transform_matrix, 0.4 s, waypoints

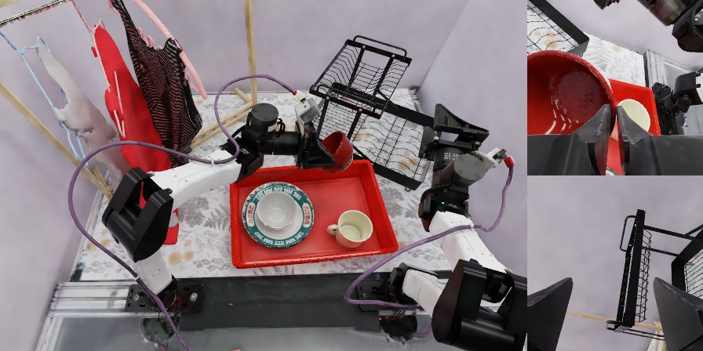R 363 -389 285, 94 -32 12, 8 -15 -99, 85. L 281 -127 251, 3 -99 -12, -91 -8 40, 7. Camera -128 22 850, 52 2 -86, 0 -100 -3
right matrix: -0.336 0.077 0.939 0.363 -0.935 -0.146 -0.323 -0.389 0.112 -0.986 0.121 0.285; gripper: 0.085
left matrix: 0.403 -0.915 0.031 0.281 -0.093 -0.075 -0.993 -0.127 0.911 0.397 -0.116 0.251; gripper: 0.007

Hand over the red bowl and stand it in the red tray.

right matrix: -0.455 0.069 0.888 0.362 -0.880 -0.187 -0.436 -0.416 0.136 -0.980 0.145 0.297; gripper: 0.084
left matrix: 0.113 -0.989 -0.092 0.264 -0.371 0.044 -0.928 -0.113 0.922 0.139 -0.362 0.247; gripper: 0.000
